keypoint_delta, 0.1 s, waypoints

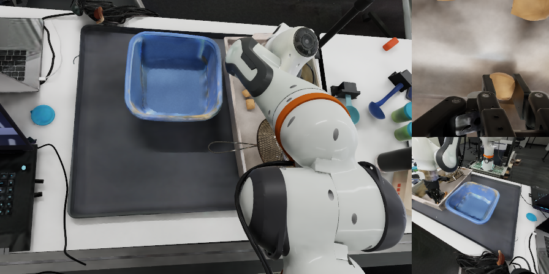R 281 828 473, -8 94 33, -98 -1 -22, 21. Camera 855, 15 96 24, 99 -16 0

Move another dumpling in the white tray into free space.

R500500500498499500507500502
